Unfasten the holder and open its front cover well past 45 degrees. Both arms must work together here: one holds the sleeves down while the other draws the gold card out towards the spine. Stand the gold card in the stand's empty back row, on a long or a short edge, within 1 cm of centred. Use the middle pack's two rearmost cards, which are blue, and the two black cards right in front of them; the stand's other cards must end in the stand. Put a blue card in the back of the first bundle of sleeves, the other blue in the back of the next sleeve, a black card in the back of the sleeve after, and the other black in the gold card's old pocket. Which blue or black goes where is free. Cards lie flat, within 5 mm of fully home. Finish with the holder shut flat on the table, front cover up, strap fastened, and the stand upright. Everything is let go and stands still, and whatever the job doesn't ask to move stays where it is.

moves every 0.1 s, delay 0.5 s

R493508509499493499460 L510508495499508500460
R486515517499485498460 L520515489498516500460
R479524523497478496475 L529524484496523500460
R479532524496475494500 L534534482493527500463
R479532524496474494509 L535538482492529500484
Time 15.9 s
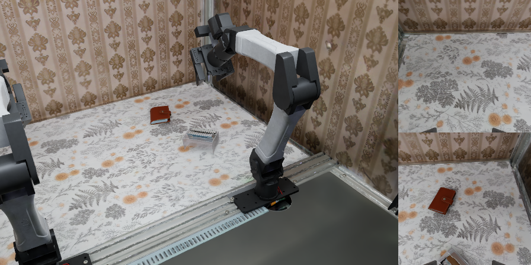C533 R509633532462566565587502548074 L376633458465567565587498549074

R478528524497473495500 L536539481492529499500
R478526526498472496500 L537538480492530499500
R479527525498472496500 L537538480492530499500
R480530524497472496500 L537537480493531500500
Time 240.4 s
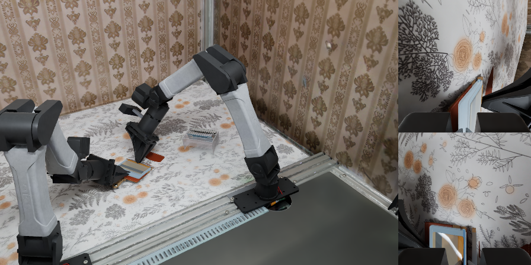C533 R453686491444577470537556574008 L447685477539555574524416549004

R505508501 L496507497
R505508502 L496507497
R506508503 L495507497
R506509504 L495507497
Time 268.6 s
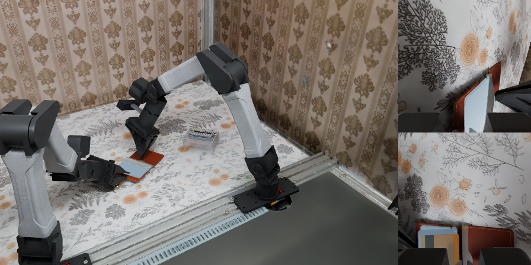C533 R455683495450585481541543580007 L447685474539559571526419553013

L497484510504499501500
L497483511505499501500
L497482512505499501500
L497482513505498501500
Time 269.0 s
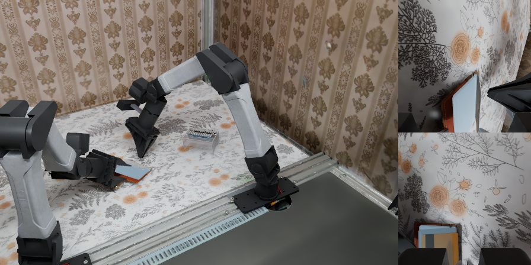C533 R455683495450585481541543580007 L448682474539558572525418552040

L496482513506498501500
L497483514506498501500
L498483516506498501500
L499483518506498501500
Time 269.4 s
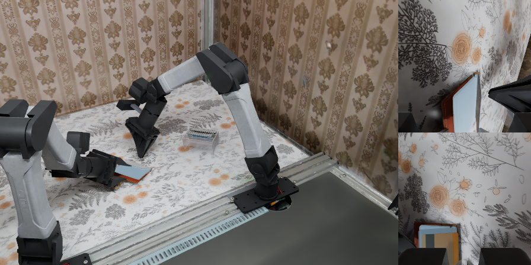C533 R455683495450585481541543580007 L448682474539559571525419553040

L500483520506498500500
L501483521506498500500
L502483523507498500500
L501483522507498500500
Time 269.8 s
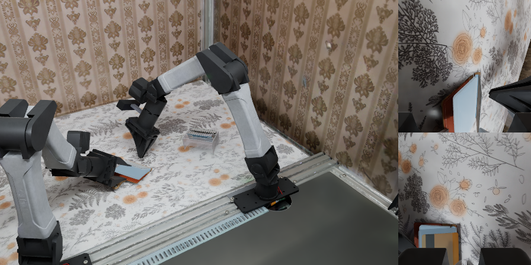C533 R455683495450585481541543580007 L448682474539560570526420554040

L500483520507498500500
L500482519507498500500
L500482519507498500500
L500482519507498500500
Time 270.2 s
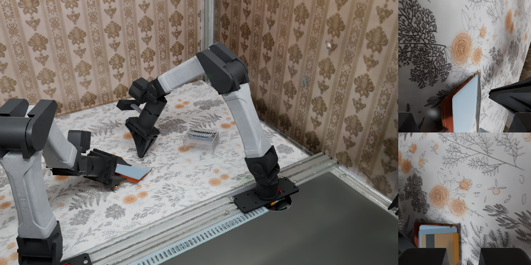C533 R455683495450585481541543580007 L448682475539560570526420554040

L499482519507498500500
L500482519507498500500
L500482519507498500500
L499482519507498500500
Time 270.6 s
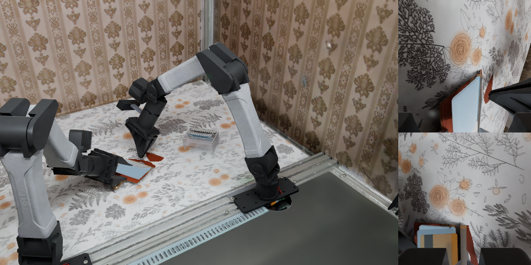C533 R455683495450585481541543580007 L448683476539560570526420555040

L499482519507498500500
L500482519507498500500
L500482519507498500500
L499482519507498500500
L500482519507498500500
L500482519507498500500
L500500500500500500500
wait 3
L499496499
L499492498
L498489497
L498484497
L498480499503500500480
L498475501504500500480
L498469507507500499492
L500459515511500498508
L500461519511498499479
L501458524512497499479
L502455531515496499494
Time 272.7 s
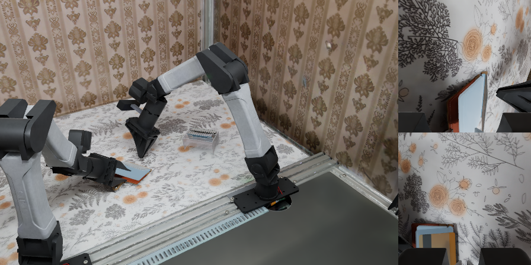C533 R455683495450585481541543580007 L448684472538566565527425561020

L502451536517495499500
L503451538517495498500
L503453538516496497500
L504456537515496496500
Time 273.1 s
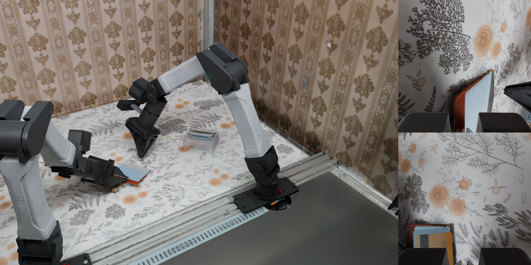C533 R455683495450585481541543580007 L447685469537569562528428564003

L504459536515497496500
L505464534513497496500
L505467533512498496500
L505465531513498496500
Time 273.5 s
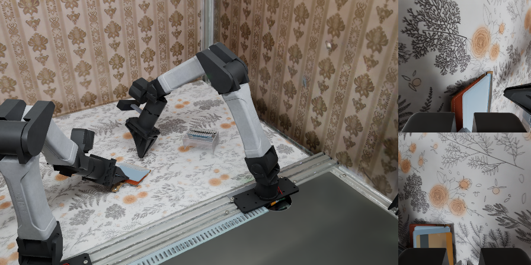C533 R455683495450585481541543580007 L448684470534570563529428564000

L504462530513498495500
L503461528513498495500
L503461528513498495500
L503461528513498496500
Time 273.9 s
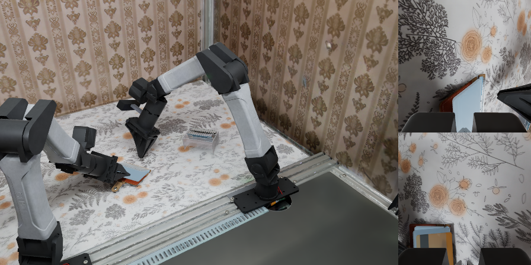C533 R455683495450585481541543580007 L448684473533569565529427562000

L502461528513498496500
L502466523511498496500
L501476514507499497500
L500484506504499498500
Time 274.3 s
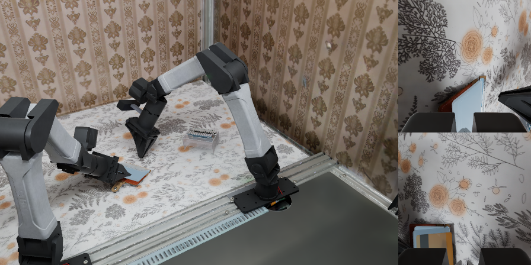C533 R455683495450585481541543580007 L449685474533569565529427562000

L500489503
L500494501
L500497500
hold
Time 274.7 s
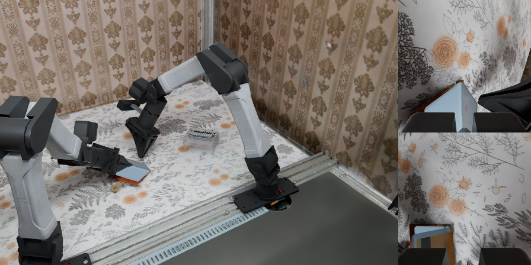C533 R455683495450585481541543580007 L449678480533562571526422557000

hold
hold
hold
hold
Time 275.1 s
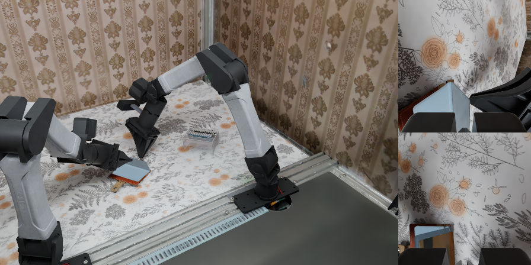C533 R455683495450585481541543580007 L450675481534560573525420555000

R498496497500498500500 L499500493
R497492493500497500500 L496499486500499500500
R495489492500495501500 L494501480
R490486491501494503500 L492509473497498501500
R487483491502495504500 L490517473495498501500
R484481491502497505500 L490519474495498501500
R483482491502498505500 L491518480495498501500
R483484491502499504500 L494516485495499501500
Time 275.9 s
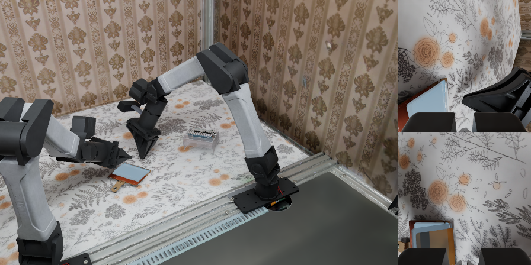C533 R456683493453586479542543580007 L450672481534557575524418552000

R484488492501500503500 L496514490496499501500
R484490492501501503500 L496514490496499501500
R484491494501502504500 L496515490495499501500
R485492495502502504500 L496515490496499501500
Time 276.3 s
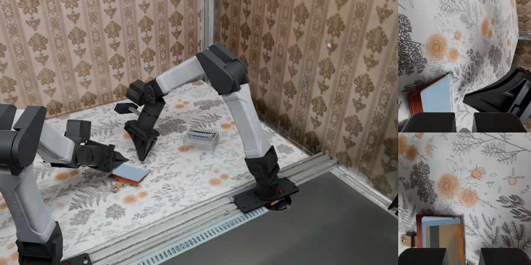C533 R456682489454586477538542582007 L448671475533557575524418552000

R487494495501502503500 L496513492496499501500
R490497494 L497509494
R491500494 L499504498
R492503495 L499504499
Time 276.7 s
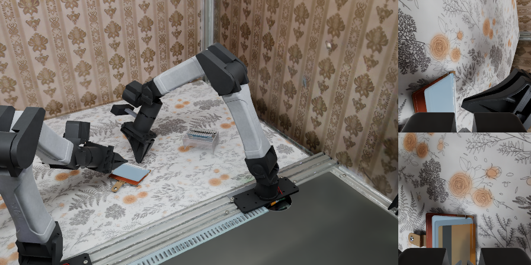C533 R454681485455586476536543583007 L448671474533557575524418552000

R494505495 L499503499
R496507495 L499503499
R497509495 L499503499
R497510495
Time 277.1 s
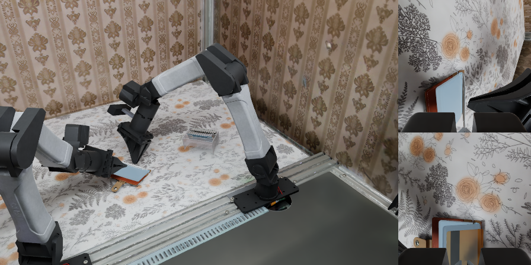C533 R451681484453585477536542583007 L447674472532559574524419554000

R498508496
R498507497
R498501497
R498496497
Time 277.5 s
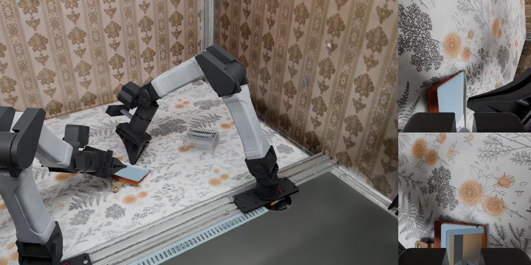C533 R450681483451584478535542583007 L447674472532560574524420555000

R498493497
R496492498
R493489499
R492485500
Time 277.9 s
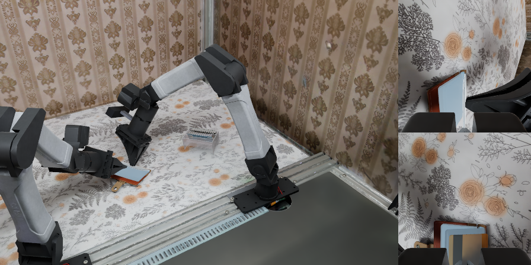C533 R450682482451584478535542583007 L447675472532560573524420555000

R491482501501501503500
R489479502502501504500
R487479503502501504500
R488483502502501504500
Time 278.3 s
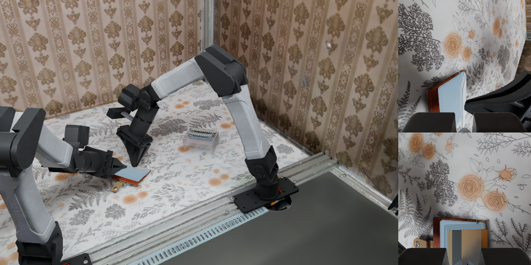C533 R452683482454585477537542583007 L447675472532560573524420555000

R488487502501501504500
R490489501501501503500
R490489501501501503500
R490489501501501503500
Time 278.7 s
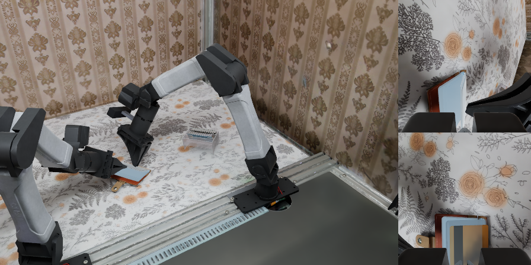C533 R452681481454586477537542583007 L447675472532560573524420555000

R491491501
R495494501
R498497501
hold
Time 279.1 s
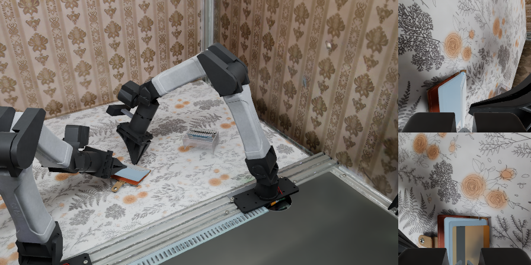C533 R452679481454586477537542583007 L447675472532560573524420555000

hold
hold
R502502505
R504503509
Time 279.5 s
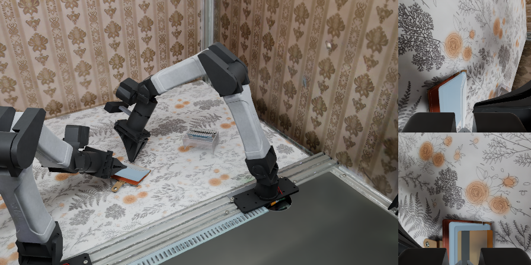C533 R450677482452585478537542583007 L447675472532560573524420555000

R506505513 L502499505
R507506515 L505499511
R508508518 L506498515
R508509517 L507492520
R507511513 L508487523505500499500
R506514510 L509487522505501499500
R506516508497498499500 L508489519505500498500
R505519507497498499500 L508489517505500498500
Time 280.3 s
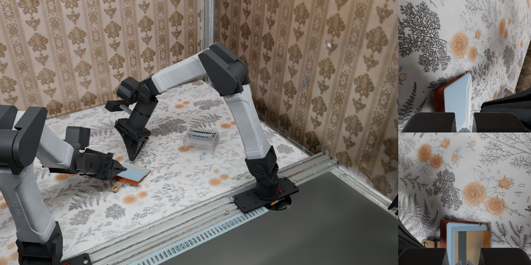C533 R450677484451585479537542583007 L447678471532562571524422558000

R505519505497499499500 L507489515505500498500
R504519503497499498500 L506489514505500499500
R506519501496499497500 L506489514505501499500
R506519500496499497500 L506490513505501499500
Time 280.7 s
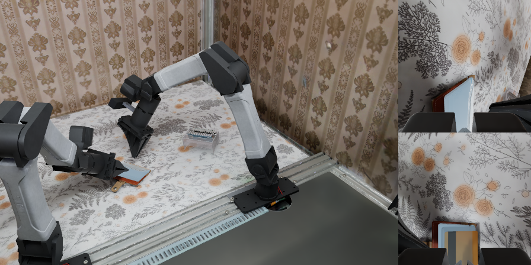C533 R451677487450585481537541584007 L447680474531564571524423559000

R506519500496499497500 L506491512505501499500
R506519500496499497500 L505491511505501499500
R506518500496499497500 L505492509505501499500
R505513500497499498500 L504494507504501499500
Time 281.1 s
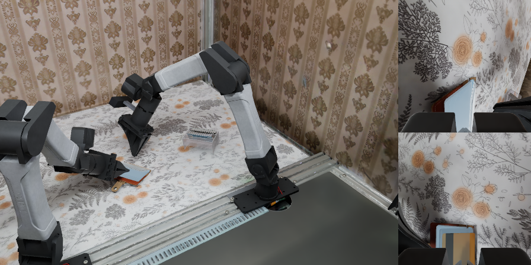C533 R451677489449584481536541584007 L448681475531563571524423559000

R504507499 L504496505503501499500
R503504498 L503499503
R502503498 L503500502
R502502498 L502501501
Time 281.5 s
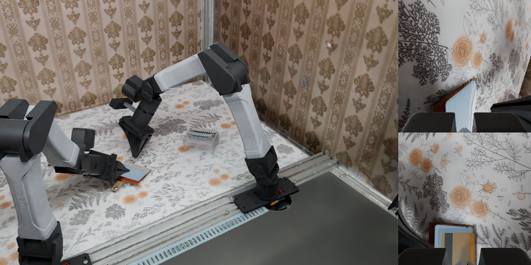C533 R451679489450584480536542584007 L448682476531563572524422558000

L502501500
L502501500
L503501500
L503502499
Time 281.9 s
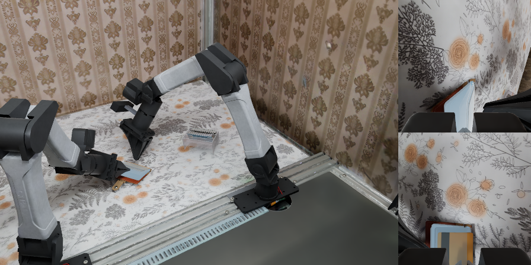C533 R452681489451584478535543583007 L448682477531561573524421556000

L503502499
L503502500
L503501500
L502500500
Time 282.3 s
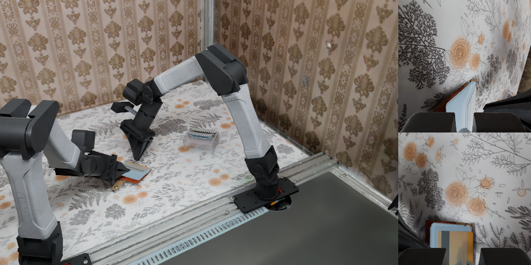C533 R452682489451584477536543583007 L448682477531561573524420556000

L502499500
L503499500
L503499500
hold
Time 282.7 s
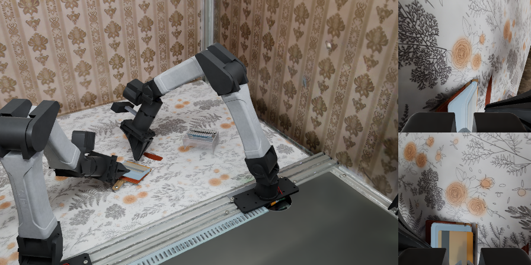C533 R452682489451584477536543583007 L448683477531561573524420556000

hold
hold
hold
L501499499
L500498497
